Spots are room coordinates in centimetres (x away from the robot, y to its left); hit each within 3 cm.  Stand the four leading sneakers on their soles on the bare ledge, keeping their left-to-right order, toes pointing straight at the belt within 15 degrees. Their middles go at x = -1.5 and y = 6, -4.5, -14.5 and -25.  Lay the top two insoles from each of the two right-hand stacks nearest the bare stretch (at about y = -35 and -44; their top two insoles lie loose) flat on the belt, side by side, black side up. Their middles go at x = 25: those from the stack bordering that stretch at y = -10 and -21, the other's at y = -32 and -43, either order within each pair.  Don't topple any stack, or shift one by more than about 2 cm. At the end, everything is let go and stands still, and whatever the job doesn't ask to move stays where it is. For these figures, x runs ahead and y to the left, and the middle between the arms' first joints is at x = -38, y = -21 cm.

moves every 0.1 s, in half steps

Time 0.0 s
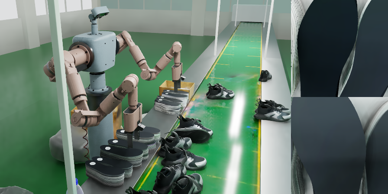C520 R483689593500600500468500405082e433655589 L556685790505600500467502406082e506654780

L500500489
L501502480
L504504456500496500491
L503504437501494502491
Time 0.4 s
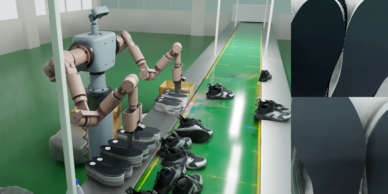C520 R483690593500600500468500405082e433655589 L557686783505600501468502405076e505653777

L505506411503494501485
L507508394502492499488
L506508385501494502484e502492487
L507510387503496501487
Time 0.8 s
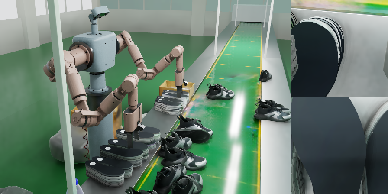C520 R483690593500600500468500405082e433655589 L558688761505600502473503404055e503650770

L508510391503496501485
L509508388503494501489
L509506388502494499495
L509506393502494499500
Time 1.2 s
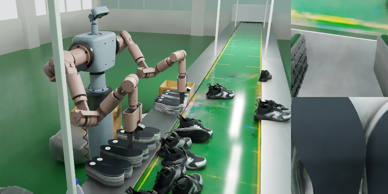C520 R483690593500600500468500405082e433655589 L560690737504600504478505403043e508643768

L510506392503496501500
L512504392504494501500
L512500409504494499500
L511498428
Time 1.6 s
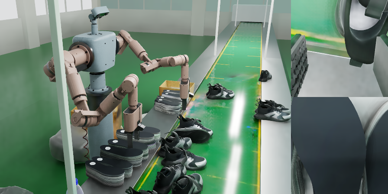C520 R483690593500600500468500405082e433655589 L561692715503600506481506402043e515627764

L509496452500496500500
L508498474
L507494489
L506494500
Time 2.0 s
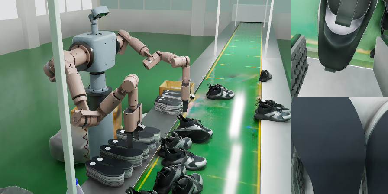C520 R483689593500600500468500405082e433655589 L562692710503600506482507402043e518615761

L503498503
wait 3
L500508506
L500516511498498501500
L499540522495496504493
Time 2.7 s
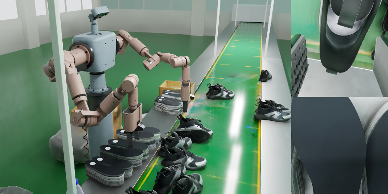C520 R483689593500600500468500405082e433655589 L562694711503600505483505402041e519618764

L499560532495494504493
L499566532495494504493
L499566528495496504495e514542546
L503564516e510520528
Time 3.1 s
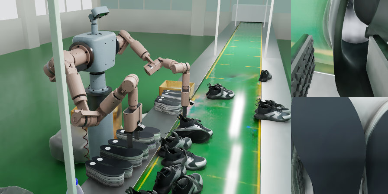C520 R483689593500600500468500405082e433655589 L562707716501600501486501401034e521629772

L508560510
L504544505
L500530500
L500514500500500500467
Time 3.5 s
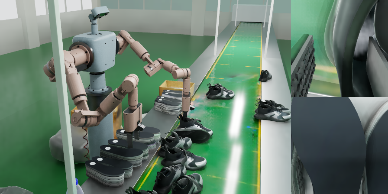C520 R483689593500600500468500405082e433655589 L563715717500600501487501401022e520630772

L500502500500500500467
L500500500500500500491
L500500500500500500492
L500500500500500500492
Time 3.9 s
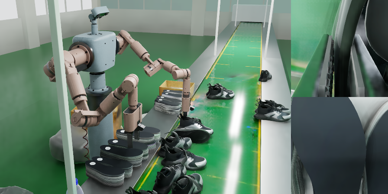C520 R483689593500600500468500405082e433655589 L563716718500600502487502401009e520630772

L500500500500500500493
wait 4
Le519478510
Le524470513
L504500505
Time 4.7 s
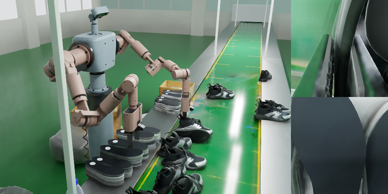C520 R483689593500600500468500405082e433655589 L562716717500600501486501401009e522628773

hold
hold
hold
hold
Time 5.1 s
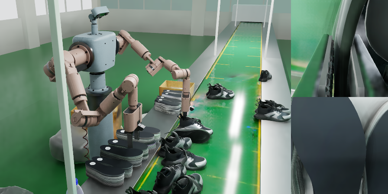C520 R483689593500600500468500405082e433655589 L562716717500600501486501401009e523627773

hold
hold
hold
hold
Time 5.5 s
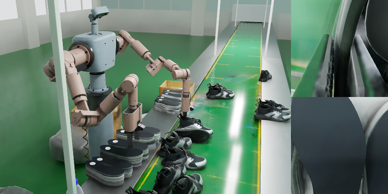C520 R483689593500600500468500405082e433655589 L562716717500600501486501401009e523627774

L501490502
L501478504
L504454511
L507432514502498499493
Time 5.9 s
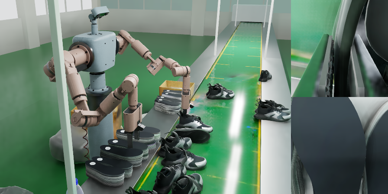C520 R483689593500600500468500405082e433655589 L562710719500600502486502401009e525626776

L499432526e511502524
L487440536504498499493e510518535
L466466559506496500493
L447488576510494499493
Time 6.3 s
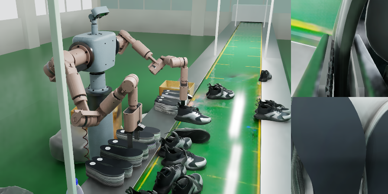C520 R483689593500600500468500405082e433655589 L558699728501600505490505401009e527630784

L435502591513494500493
L428506596513494500493
L426504596513494500493e476574553
L423504593513494500493e468572541
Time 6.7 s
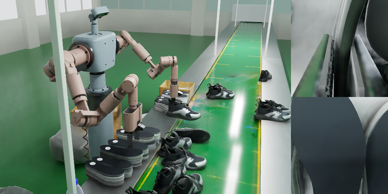C520 R483689593500600500468500405082e433655589 L543699747501599515495515401009e524643797

L413506584509494507493
L409504577505498515493
L406504570503498520493
L403502562502496523493
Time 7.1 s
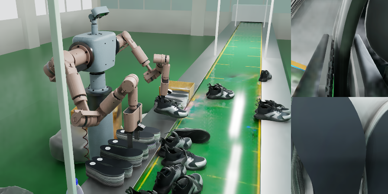C520 R483689593500600500468500405082e433655589 L524699762490598518497518402009e519653805

L421508547501498521493
L438512535502500516493e502504546
L459520523501498508493e517486549
L479524518
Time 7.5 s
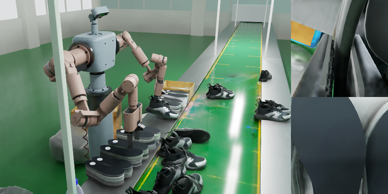C520 R483689593500600500468500405082e433655589 L512702768480596518497518402009e519654813

L488530513e535460549
L491534512e536450549
L496530512e528458537
L497524510499500498492
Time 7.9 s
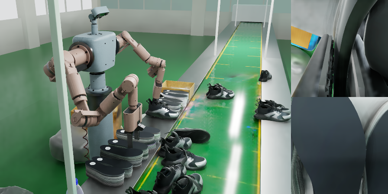C520 R483689593500600500468500405082e433655589 L510708769481597517497517402009e526645822

L498512507
L499502503
hold
hold
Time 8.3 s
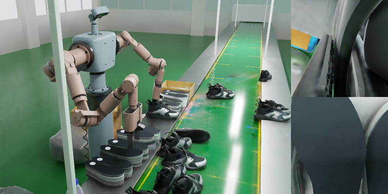C520 R483689593500600500468500405082e433655589 L510709769481597517497517401009e527644823

hold
L500500500500500500517
L500500500500500500517
L500502500500500500507
hold
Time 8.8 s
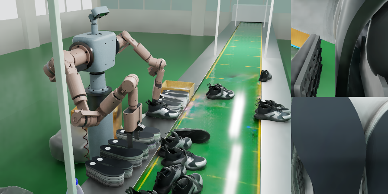C520 R483689593500600500468500405082e433655589 L510709770481597517497517401024e527644823

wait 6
L502488499
L503476497503500501500
L512448492503502503500e498506465
L516424486504500505500e497508450
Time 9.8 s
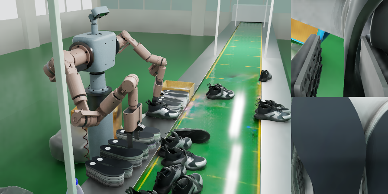C520 R483689593500600500468500405082e433655589 L511702770479596520497520402024e528642820

L517422481
L522426477497500499500
L525448474490502495500e502492476
L523472470483504495500e493512487
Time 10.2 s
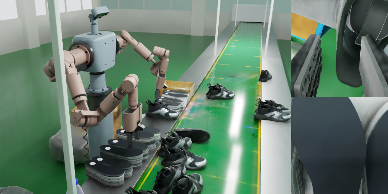C520 R483689593500600500468500405082e433655589 L516689765480597516496516401024e529639814

L534484446471504496512
L547484424460506495512
L560486406450506492515
L566486398445506488512
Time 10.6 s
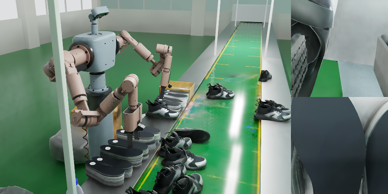C520 R483689593500600500468500405082e433655589 L526686747485598486490484402045e528642817

L569500397443504489514
L567512397444506490511
L562532401449504493500
L561546404453504493500
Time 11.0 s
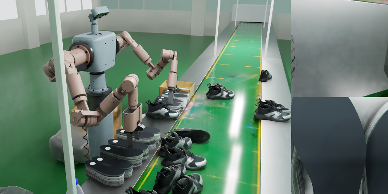C520 R483689593500600500468500405082e433655589 L540689725490585449481448417058e521651822

L557558410456504495500
L552568414456504496500
L542564428463504496500
L536554434468502499500
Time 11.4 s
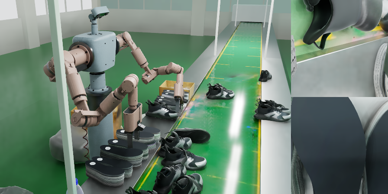C520 R483689593500600500468500405082e433655589 L551702708491567426474427437058e513660821

L524536455479500501500
L513520472485500501500
L505508485494502500500
L502504495
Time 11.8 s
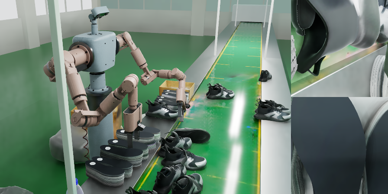C520 R483689593500600500468500405082e433655589 L554706703491561421474422443058e511662817

L500500500
hold
hold
L495506493496500499500
L492512488494500500500
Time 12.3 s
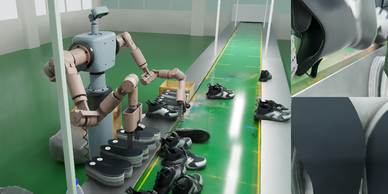C520 R483689593500600500468500405082e433655589 L554706702491559420474421445058e510663816

L483528476488500502500
L476538464482502502500
L477540459486500503500
L482536455491500503500
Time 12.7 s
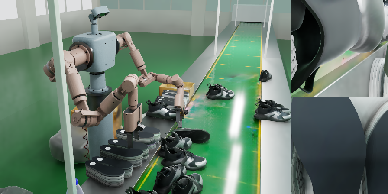C520 R483689593500600500468500405082e433655589 L550714696490551415473416453058e506666812

L486530454
L492524454
L495516463
L497510473
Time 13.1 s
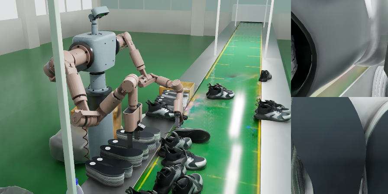C520 R483689593500600500468500405082e433655589 L548719688489550414474415454058e505666805

L498504488500500500460
L499498496500500500460
L501492497500500500464
L501496504501500502475
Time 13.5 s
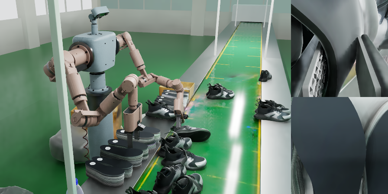C520 R483689593500600500468500405082e433655589 L549715684490547412472414457018e506665803

L504498505501498504482
L503498508503498501483
L503490508503500501484
L501486510502500499485
